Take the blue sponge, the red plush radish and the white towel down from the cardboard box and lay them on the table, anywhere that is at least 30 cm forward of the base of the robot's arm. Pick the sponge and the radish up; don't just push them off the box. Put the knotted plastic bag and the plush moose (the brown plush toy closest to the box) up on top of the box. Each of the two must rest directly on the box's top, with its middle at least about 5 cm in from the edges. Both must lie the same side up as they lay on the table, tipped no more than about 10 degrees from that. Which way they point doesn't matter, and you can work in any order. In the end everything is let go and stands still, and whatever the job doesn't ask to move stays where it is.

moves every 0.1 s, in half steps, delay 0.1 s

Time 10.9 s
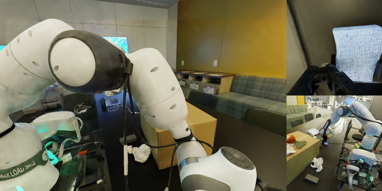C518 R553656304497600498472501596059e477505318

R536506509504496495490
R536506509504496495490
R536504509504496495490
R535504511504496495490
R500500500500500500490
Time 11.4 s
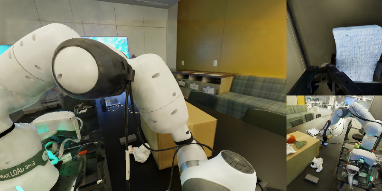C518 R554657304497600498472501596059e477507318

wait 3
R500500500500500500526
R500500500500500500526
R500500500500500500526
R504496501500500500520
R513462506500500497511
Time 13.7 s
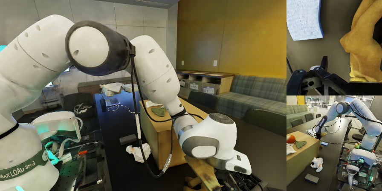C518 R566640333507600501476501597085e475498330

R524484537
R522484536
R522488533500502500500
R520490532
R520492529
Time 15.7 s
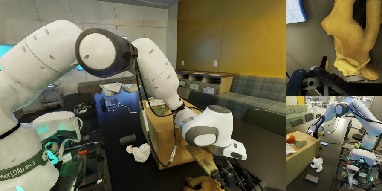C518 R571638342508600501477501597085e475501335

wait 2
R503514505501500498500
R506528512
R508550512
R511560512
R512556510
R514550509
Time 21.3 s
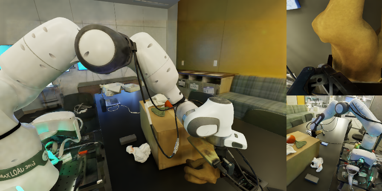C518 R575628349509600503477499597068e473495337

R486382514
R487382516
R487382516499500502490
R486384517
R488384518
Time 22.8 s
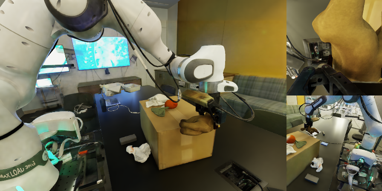C518 R572584371508600503467500594068e460473343

R490466595500494500490
R492472596500494500490
R494478596501494498490
R497484598501494498490
R499488600501494498490
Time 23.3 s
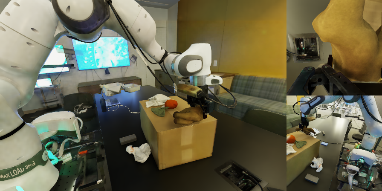C518 R569581388508600503462500592068e458473348

R502492599501494498490
R506492572
R508496566500496500490
R509500559
R511502560
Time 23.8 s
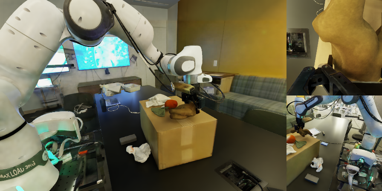C518 R567582401507600503458500591068e458477353

R511498550
R513504539
R514508527
R514510521
R513508519
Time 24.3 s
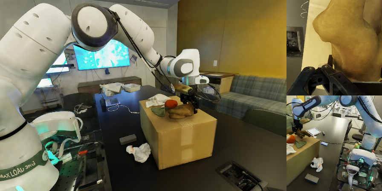C518 R567586406507600503458500591068e460480355

R514506521
R514498521
R515498523
R514498524504500495490
R514500524
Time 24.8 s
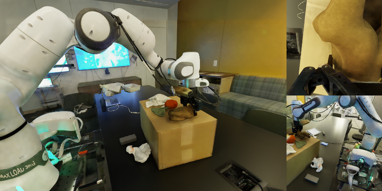C518 R567589406506600503458500591068e461482356

R512498523
R512498523
R512496523
R512496523
R512496523
R512496523
R512498520
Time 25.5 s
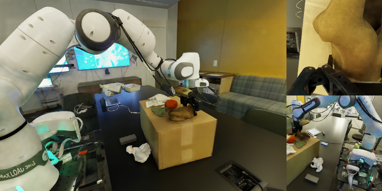C518 R567589407507600503457500590068e461483356

R509498515
R507498508
R503498503
hold
hold
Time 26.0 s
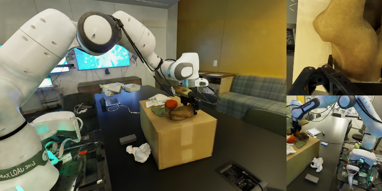C518 R568589409508600504458500591068e461484357

hold
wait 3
R500498497500500500518
R500498497500500500518
R500498497500500500518
R500498497500500500512
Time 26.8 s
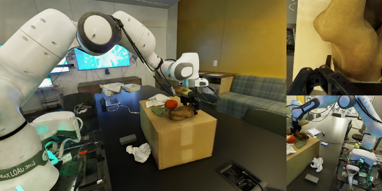C518 R568589409508600504458500591082e461484357

R495470496
R494442495
R487418497
R478402498500502503500
R459414518502510504500
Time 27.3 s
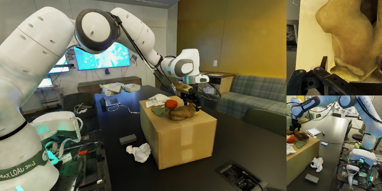C518 R570581410511599505458500591085e460481356

R446432538503518505500
R432456561507524508500
R424474572508526509500
R424484572509526508500
R426488569509526508500
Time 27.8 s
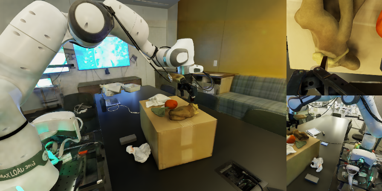C518 R563571422511599509471494595085e455476358

R430488567509526505500
R433490567509526505500
R433490569509526505500
R433492569509526505500
R436494569510526503500
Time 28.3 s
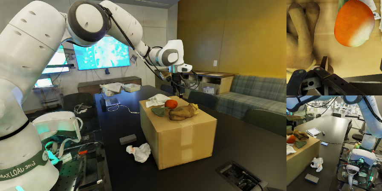C518 R553569438510598514487488598085e451475363

R437494568510526503500
R439496566509526505500
R439498566511526506500
R441500566511524506500
R443504567509524505500
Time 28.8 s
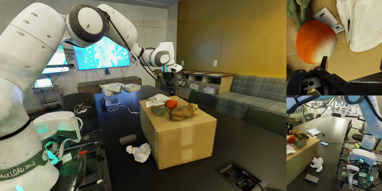C518 R544569454511597520503480598085e447475367

R447508562509522505500
R455510556507520503500
R462514547505516504500
R476514527503512503500
R482514522502508501500
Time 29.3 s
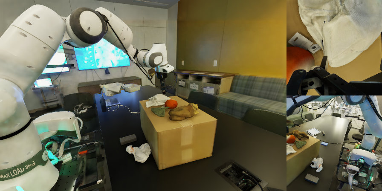C518 R535569465511597523514475596085e444475371

R486512520
R486510520
R488510521
R489510520500504500500
R491510521
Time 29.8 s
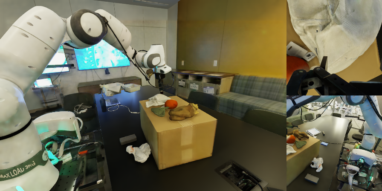C518 R533570469511596524516475595085e443475372

R492510519
R494508521
R497508516
R500508510
R501508506
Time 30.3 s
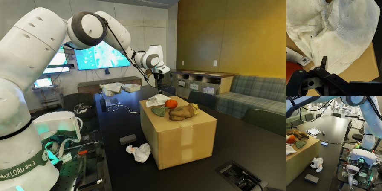C518 R531570471512596524517474595085e443476373

R502508504
R500506503
R500506503
R500506503
R500504503
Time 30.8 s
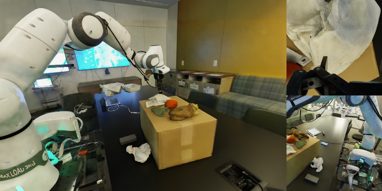C518 R532571471512596523517475595085e443477374

hold
hold
hold
hold
R497500497
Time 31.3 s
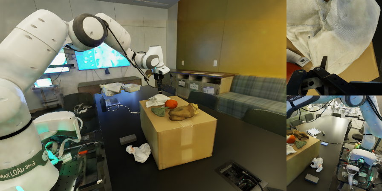C518 R532571472512596524518475595085e443477375

R497500497
R497500497
R497500497
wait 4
R499514504500502503500
R501528508
R501538511
R503536513
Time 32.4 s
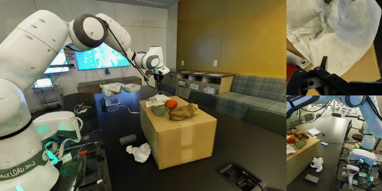C518 R531573472511597523518476595085e443478375

R506532515
R507526516
R507522516
R509520515
R509518515
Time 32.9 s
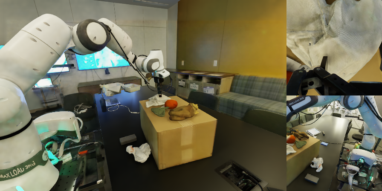C518 R531578472510597522518477596085e444481376

R510520516
R510520516
R509518515
R507516513
R506514512
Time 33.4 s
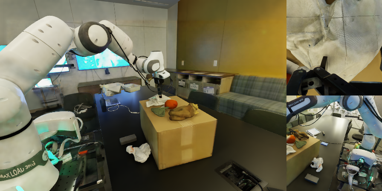C518 R532580473510597522518477596085e445483377

R506514512
R506514512
R505512509
R504510508
R502508504
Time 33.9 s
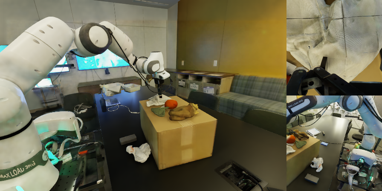C518 R532580474511597523519475595085e445484377

R500508503
R499506502
R500506500
R498506499
R498506499
R498506499
R498506499
R498506499
R498506499
R498506499
R498506499499500502460
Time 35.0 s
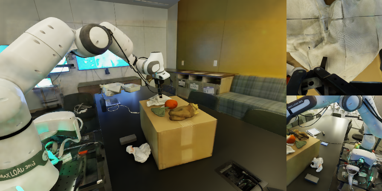C518 R533580475511597523519475595085e445484378

R498506499499500502460
R498506499499500502460
R495510496499500502460
R494514495499500502460
R495514493497500503460
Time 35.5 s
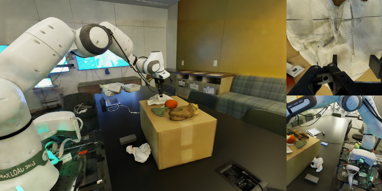C518 R534579476512596525519473595046e445484378

R492520488497500503460
R494524482495500503464
R494524479495502503473
R494520479495502503478
R495520481495500503486
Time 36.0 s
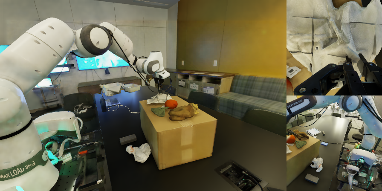C518 R533579477512596525519473594013e445484378

R495518481495500503487
R495518481495500503488
R495518481495500503488
R495518481495500503490
R495518481495500503490
R495518481495500503490
R495518481495500503490
R491490472495500503490
R488462467495500503490
R480434461495500503490
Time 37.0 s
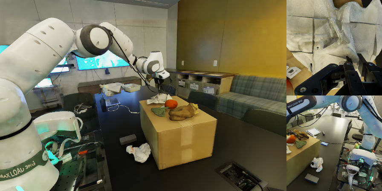C518 R533579477513596525519473594013e445483377

R475410454495500503490
R455398451493500505490
R438394447493500505490
R417400443492500504490
R404410440492500504490
